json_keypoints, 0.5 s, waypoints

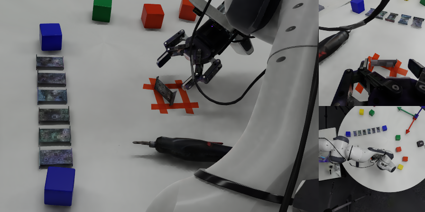R 570 -87 54, -41 72 -56, 88 47 -4, 84. Camera -121 205 701, 65 -27 -71, -19 -96 20
{"arm": {"points": [619.0, -173.7, 121.0, 524.2, -111.6, 55.7, 616.3, -62.9, 51.5]}}

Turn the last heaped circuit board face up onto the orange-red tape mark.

{"arm": {"points": [589.4, -134.1, 190.5, 512.3, -106.7, 88.4, 604.8, -58.6, 84.8]}}
